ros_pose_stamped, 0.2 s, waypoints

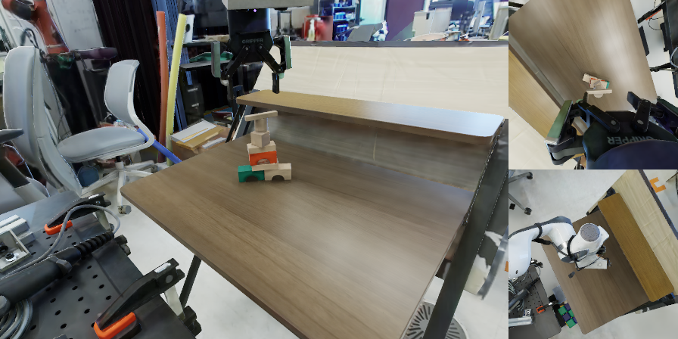R 648 32 199, -1 0 -100, -91 41 2, 89. Camera 282 -396 323, 56 69 -45, 75 -66 -8
pose: {position: {x: 0.6483, y: 0.0325, z: 0.1985}, orientation: {x: 0.543, y: -0.840, z: -0.006, w: 0.005}}
gripper: {position: 0.0886}

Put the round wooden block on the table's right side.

pose: {position: {x: 0.6629, y: 0.0309, z: 0.2013}, orientation: {x: 0.555, y: -0.832, z: 0.000, w: 0.001}}
